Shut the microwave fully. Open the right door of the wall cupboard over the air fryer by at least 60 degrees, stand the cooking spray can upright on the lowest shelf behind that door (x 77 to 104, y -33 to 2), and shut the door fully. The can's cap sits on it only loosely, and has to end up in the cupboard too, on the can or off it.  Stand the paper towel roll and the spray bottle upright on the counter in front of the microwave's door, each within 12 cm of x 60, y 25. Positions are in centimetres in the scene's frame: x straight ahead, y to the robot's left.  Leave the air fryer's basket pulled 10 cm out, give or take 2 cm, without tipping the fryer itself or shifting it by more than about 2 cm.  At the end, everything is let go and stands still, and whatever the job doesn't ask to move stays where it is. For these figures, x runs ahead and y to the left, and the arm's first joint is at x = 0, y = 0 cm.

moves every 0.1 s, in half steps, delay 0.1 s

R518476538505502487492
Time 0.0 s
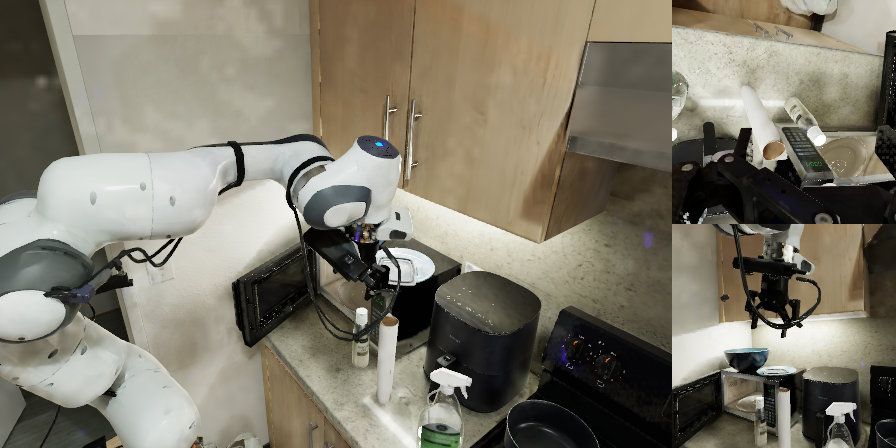C525 R510625433490595530431472566088e410563356

R536452576508504473492
R550430609513506462488
R554418625513508458493
R559412627512510456488
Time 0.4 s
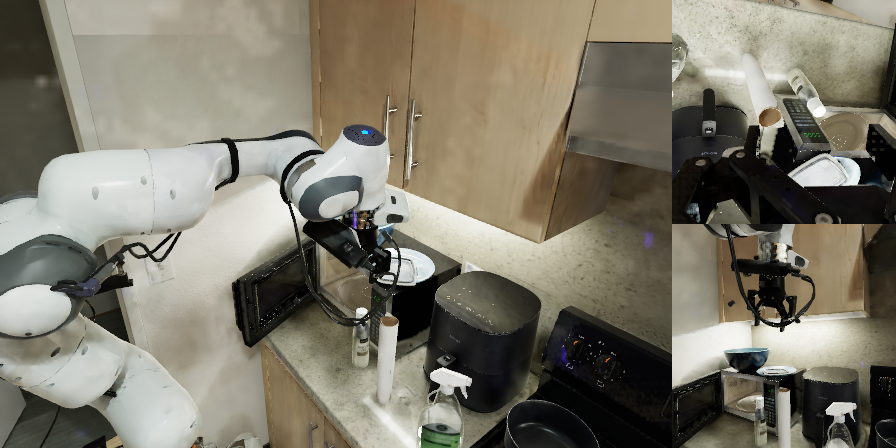C525 R515618446506593536427479565073e410563358

R565414625510510457493
R568412621512512456489
R570410621513512458493
R567404615515512459491
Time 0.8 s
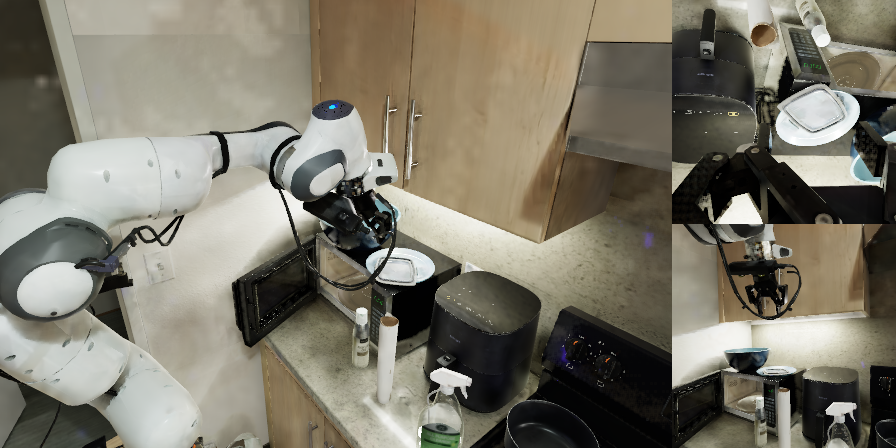C525 R523605465529586543427491567060e411562362

R566398613518512460495
R562388608521514461495
R560382603523514462500
R558374597526514463500
